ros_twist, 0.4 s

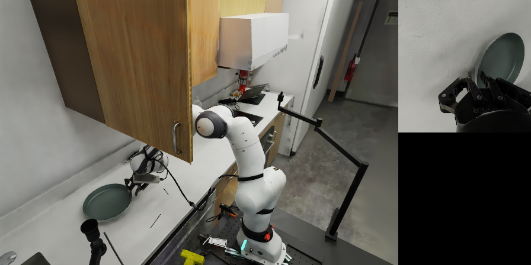R 636 161 227, 20 36 -91, 45 79 42, 32. Camera -177 670 1145, 50 -70 -51, -81 -58 0

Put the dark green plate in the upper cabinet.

twist: {linear: {x: 0.000, y: -0.001, z: 0.000}, angular: {x: 0.00, y: 0.00, z: 0.00}}
gripper: {position: 0.032}
